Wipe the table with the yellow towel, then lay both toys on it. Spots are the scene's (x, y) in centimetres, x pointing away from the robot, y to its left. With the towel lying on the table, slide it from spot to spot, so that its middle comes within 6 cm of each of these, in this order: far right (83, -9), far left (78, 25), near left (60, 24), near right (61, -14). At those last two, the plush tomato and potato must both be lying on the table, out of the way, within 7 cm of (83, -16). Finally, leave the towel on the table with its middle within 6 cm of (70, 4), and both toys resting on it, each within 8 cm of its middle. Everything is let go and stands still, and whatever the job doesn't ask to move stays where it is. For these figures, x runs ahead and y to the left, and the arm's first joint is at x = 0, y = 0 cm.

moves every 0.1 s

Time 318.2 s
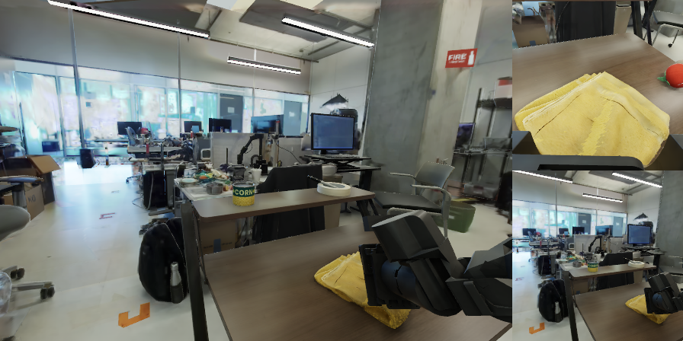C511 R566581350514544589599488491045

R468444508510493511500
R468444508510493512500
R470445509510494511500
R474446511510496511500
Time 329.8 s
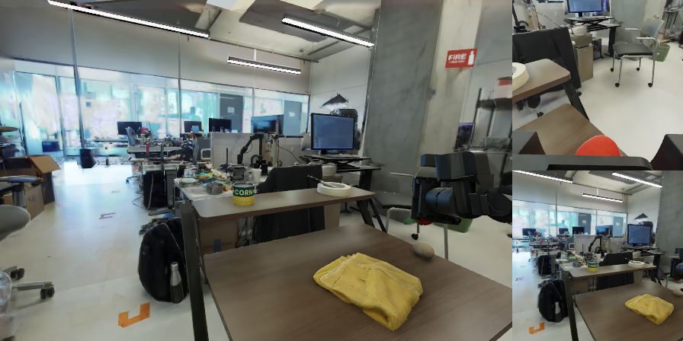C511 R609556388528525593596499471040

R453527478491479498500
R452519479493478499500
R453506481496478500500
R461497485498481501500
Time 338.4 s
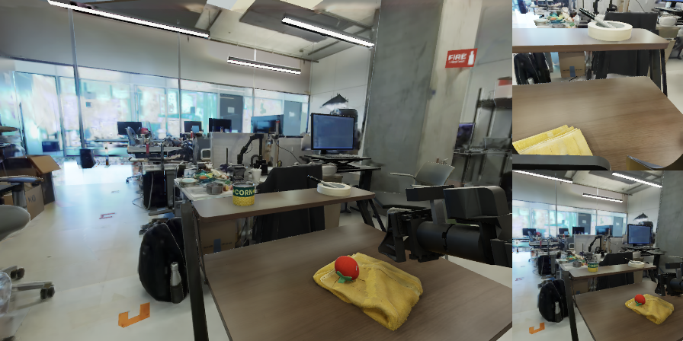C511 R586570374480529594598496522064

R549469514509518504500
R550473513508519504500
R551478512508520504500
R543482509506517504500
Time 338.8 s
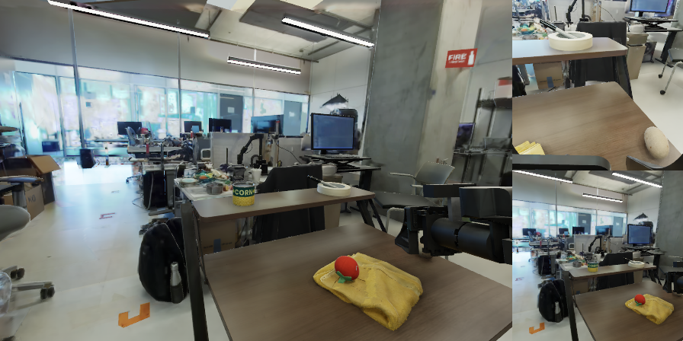C511 R597568378493523597600496508064

R543492506505515503500
R541501503503513502500
R540507502502511502500
R531511499500509502500
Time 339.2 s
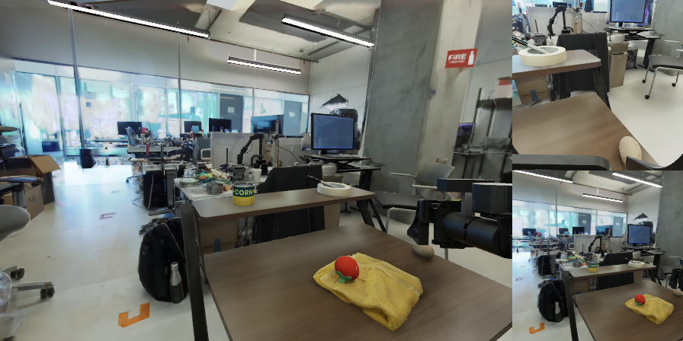C511 R608563382505516599600498496064

R527519496498508501500
R523523494497507501500
R520522494497507501500
R520520495498507501500
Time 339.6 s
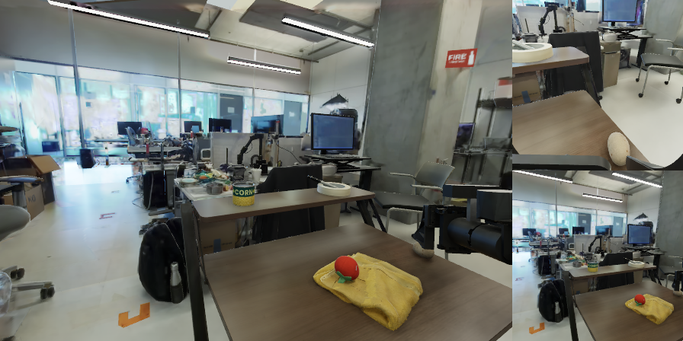C511 R613567382509516598600498491064

R520516496498507501500
R520513497499506502500
R519511497499506502500
R519510498500506502500
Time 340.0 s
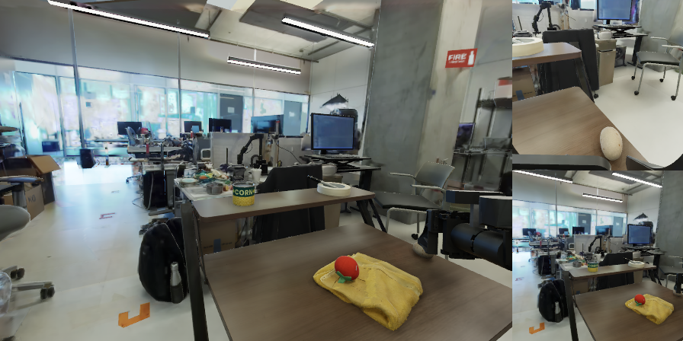C511 R616570382511517598599498489064

R518511498500506501500
R514509497499505501500
R512507497499504501500
R510503498499504501500
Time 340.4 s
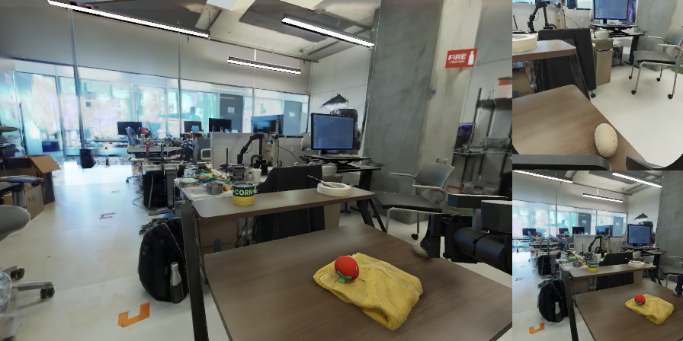C511 R618572381513517598599498487064

R509502498500504501500
R509502498500504502500
R509502498499503502500
R508503498499503501500
R507503498
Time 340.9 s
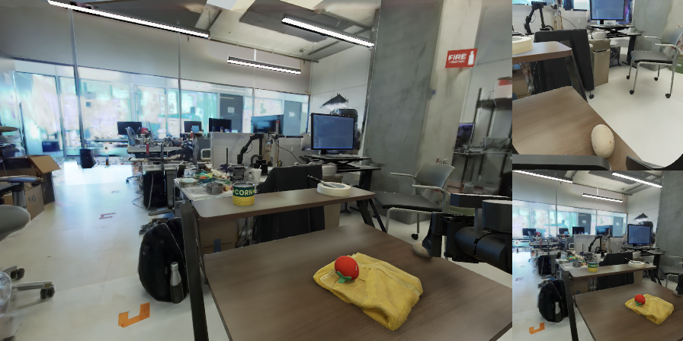C511 R619571381516516597599499484064

R504503498
R501503498
R499503498
R499503498
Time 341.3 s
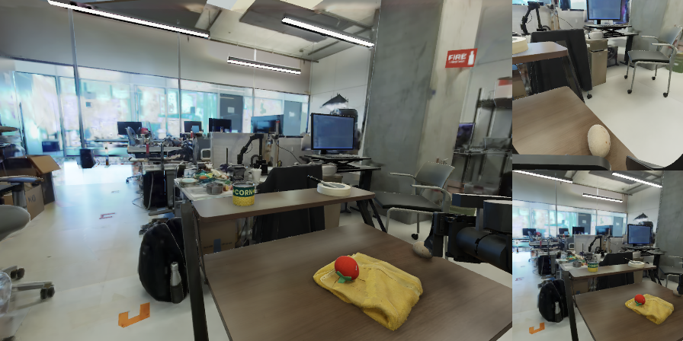C511 R620572381517516597599499483064

R498503498
R498502498
R498501499
hold
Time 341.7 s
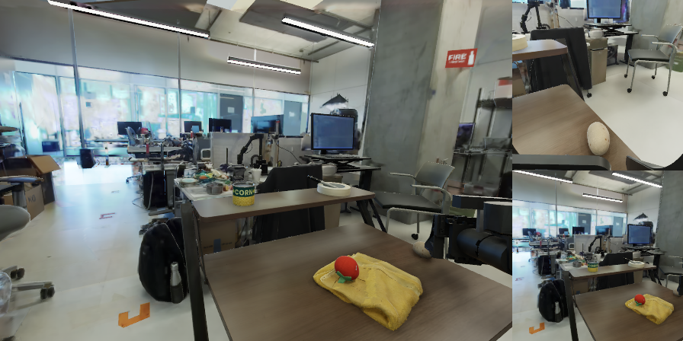C511 R620572381517517597599499483064

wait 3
R501506509498495500500
R504513518497492500500
R505519527495488500500
R508523530494486500500
R507525526492485499500
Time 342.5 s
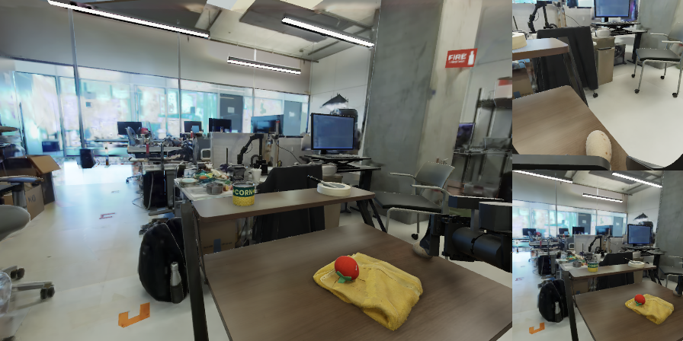C511 R622575388511517598599501488064

R503525523492485499500
R496520517493487498500
R491516513494490498500
R490513509495492498500
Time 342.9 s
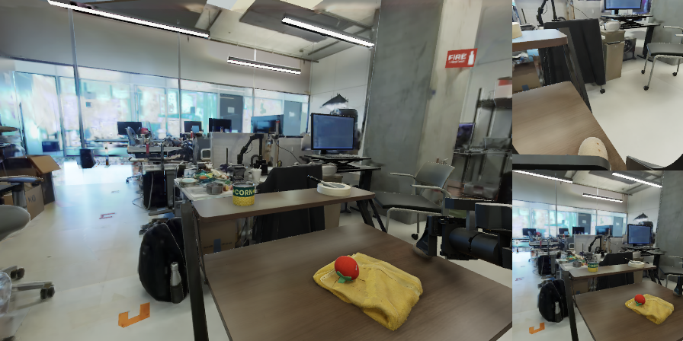C511 R625579395503521598600502496064

R492510508496494498500
R494509506497495497500
R495508505497495497500
R496508504497495497500
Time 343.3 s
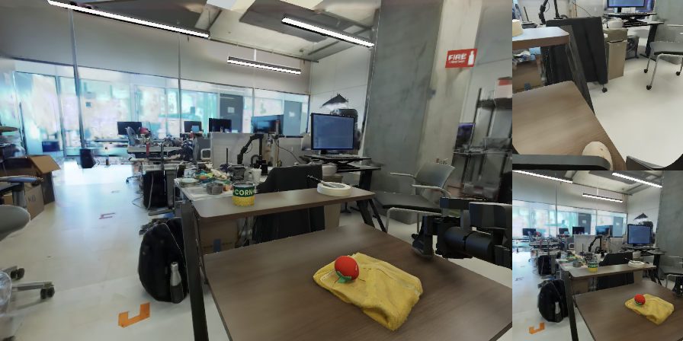C511 R624580397502522597600502497064

R496508504497495497500
R496507504498496498500
R497506504498496498500
R497506503498496498500
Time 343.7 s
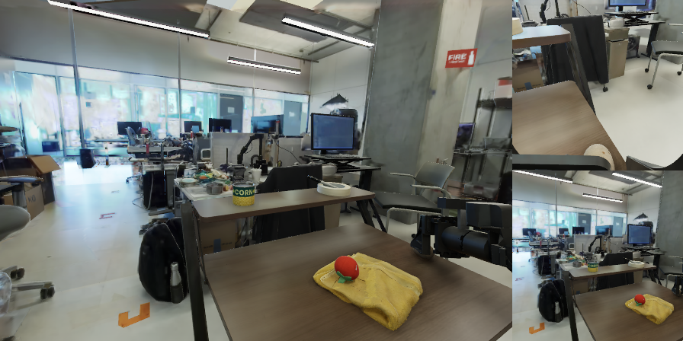C511 R624581398502523597600502498064

R497506501498496498500
R498505501498496498495
R498505500499496498495
R498504501499496498494
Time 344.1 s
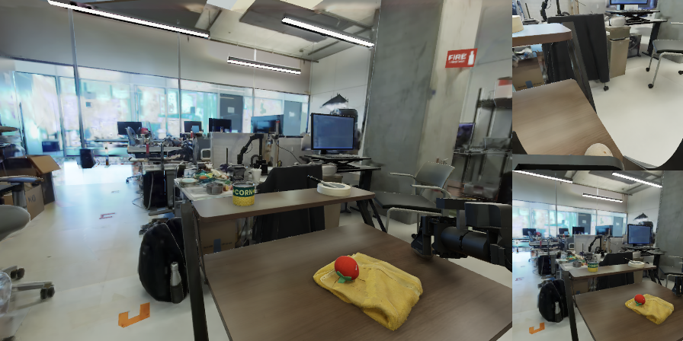C511 R623581398501524597600502499056

R499503501499497498494
R500502501499498498494
R501501500500499499494
R502500500500500499494
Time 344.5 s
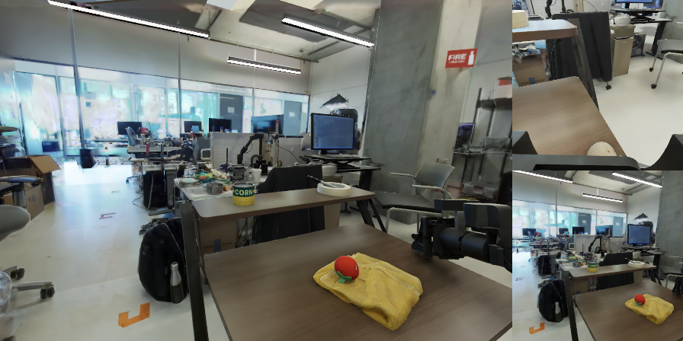C511 R622582399498525597600500502042

R502500500500500500494
R502500500500501500494
R501500500500501500494
R500500500500501500494
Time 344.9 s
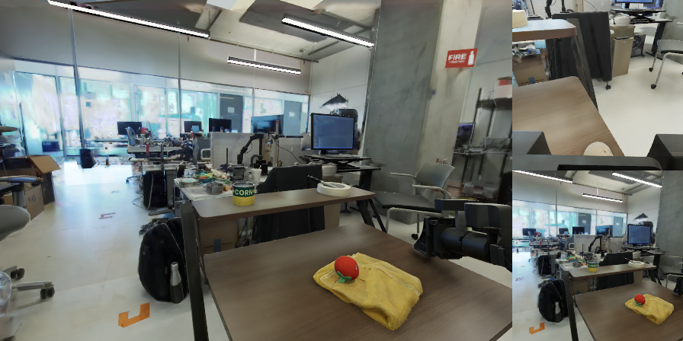C511 R623582399498525597600500502033

R500500500500501500494
R500500500500501500494
R500500500500500500494
R499500500500500500494
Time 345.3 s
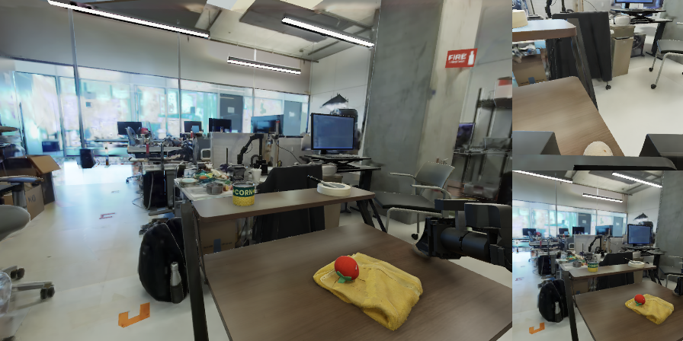C511 R623582399498525597600500502026

R499500500500500500494
R500500500500500500495
R499500500500500500495
R500500500500500500507
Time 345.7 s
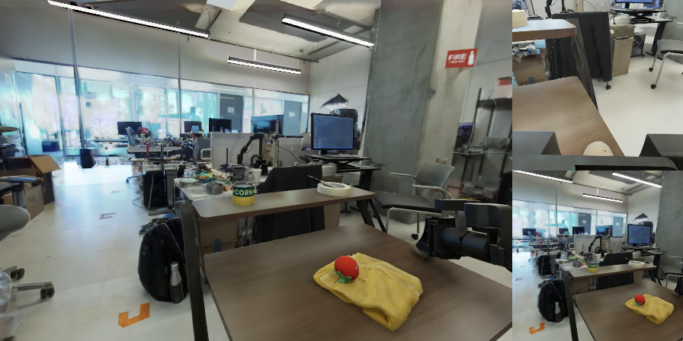C511 R623582399498525597600500502026

hold
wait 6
R500482500
R500464500
R498446499
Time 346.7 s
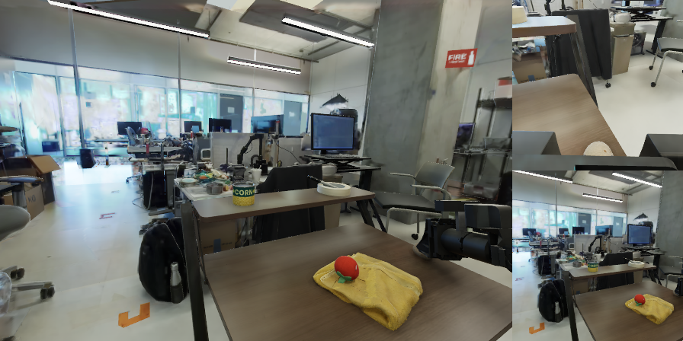C511 R623583397498527596600499502026

R496426500
R496427504504500501500
R483431501506496501500
R470443494504492501500
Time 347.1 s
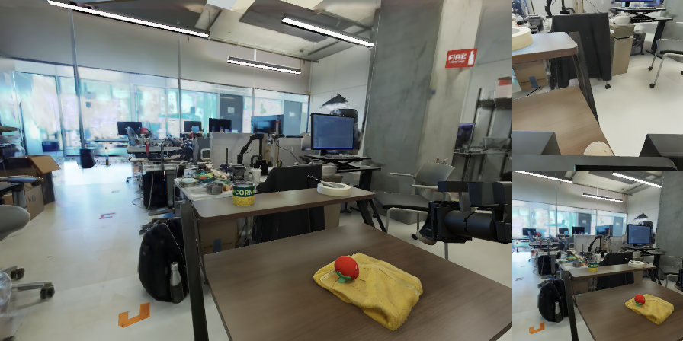C511 R623571397498528596600499502026

R467459489502491500500
R455467486502488500500
R447469484502486500500
R447466485503486501500
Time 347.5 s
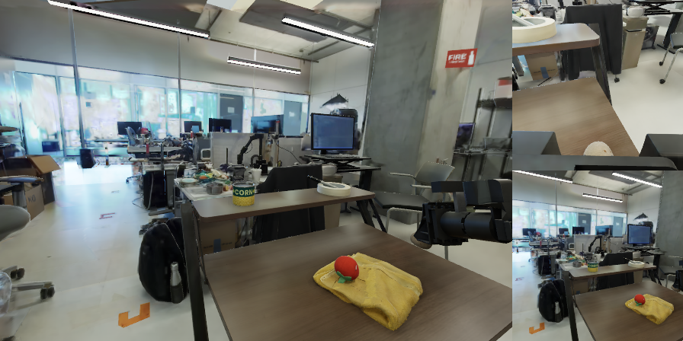C511 R615572392492533594600499509026

R447461487505485501500
R449457488506486502500
R453455490506487502500
R452455489507486502500
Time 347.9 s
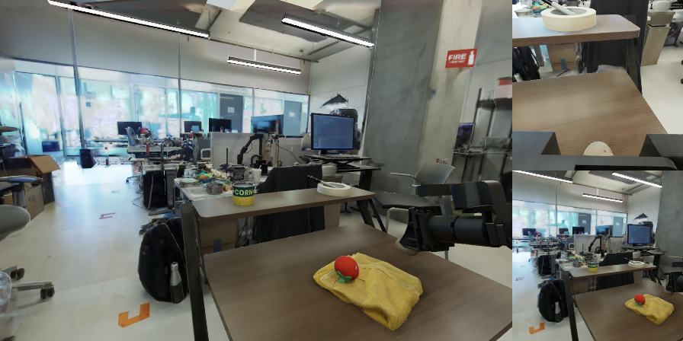C511 R600574386480537591598499522026

R450457488506486502500
R451460487506486502500
R449461486506486502500
R448463484505485502500
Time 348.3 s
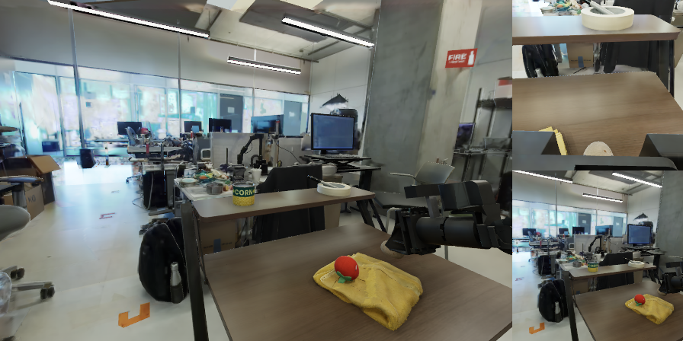C511 R588574382469538587594500533026

R452463485505486502500
R452465485504486502500
R455468485504486502500
R458471487503487502500
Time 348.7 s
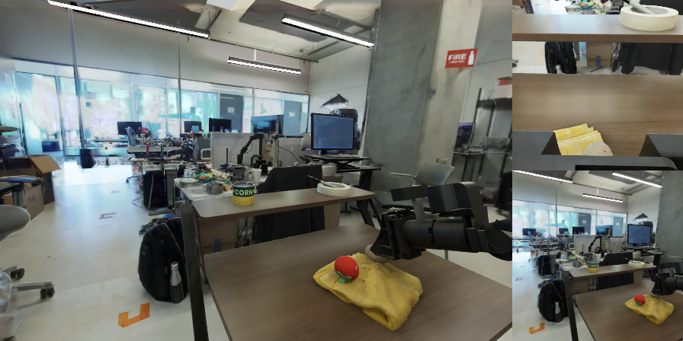C511 R576574377459538583590500544026

R468476492504490502500
R476481496504493502500
R484480500504496502500
R488485503504497502500
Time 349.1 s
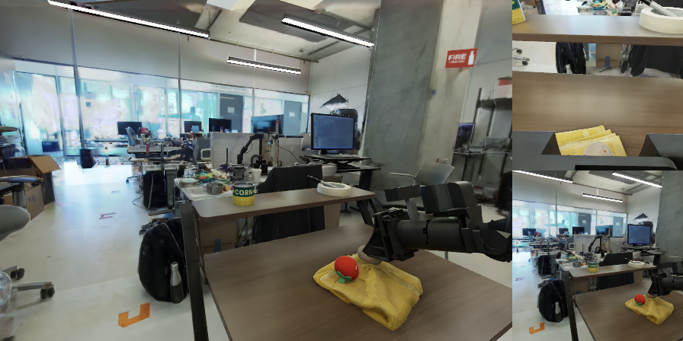C511 R571573375454537581587501549026

R489492502504497502500
R490497502503498501500
R490501500502497501500
R491505499502498501500
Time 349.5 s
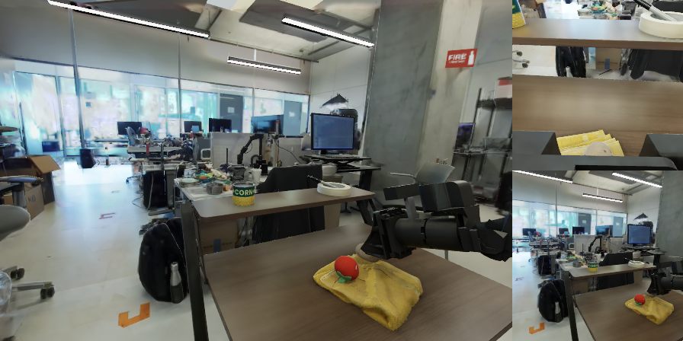C511 R570573376454536581587501549026

R491504498502497501500
R491502500503498501500
R490500501503498502500
R489496502504497502500
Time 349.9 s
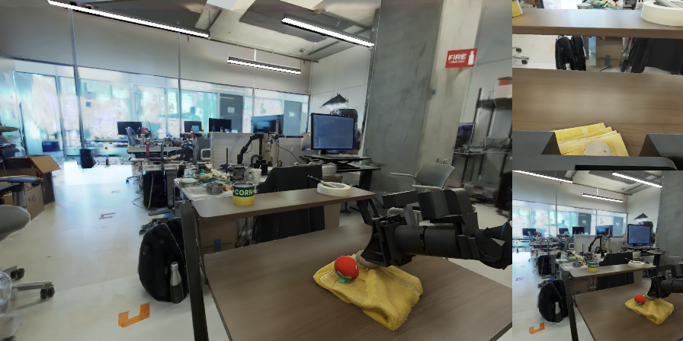C511 R571577376455538581587501549026

R490493501504497502500
R490493500504498502500
R490493500504498502500
R490493500504498502500
R490493500504498502500
